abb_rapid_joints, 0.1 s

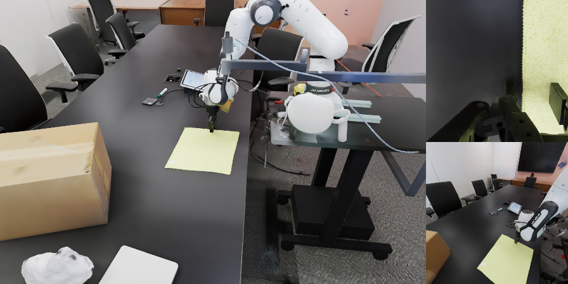R joints 9 51 -4 -121 28 172 -19, 514 8 14, 1 0 -100, 4 100 0, 32. Camera 286 1304 877, 14 -80 -59, -99 -17 -1
MoveAbsJ [8.8,50.8,-3.7,-120.8,28.2,171.7,-19.0], vmax, fine, tool0;
g_MoveTo 31.8;

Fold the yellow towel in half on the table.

MoveAbsJ [9.2,50.9,-3.9,-120.8,28.1,171.4,-18.7], vmax, fine, tool0;
g_MoveTo 0.7;
